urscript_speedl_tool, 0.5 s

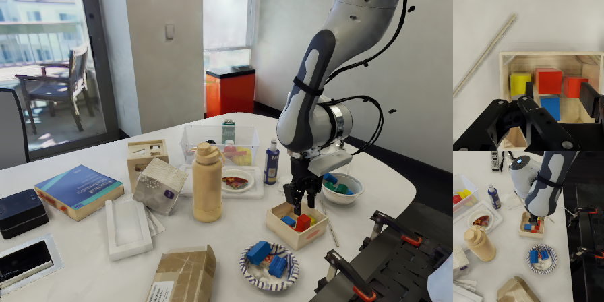R 238 542 672, 12 98 -18, -81 -1 -58, 54. Camera 639, 1 47 88, 100 -2 0

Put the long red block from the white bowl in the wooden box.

speedl(in_tool([0.052, -0.001, -0.174, 0.00, 0.01, 0.00]), a=5)
rq_move(0)
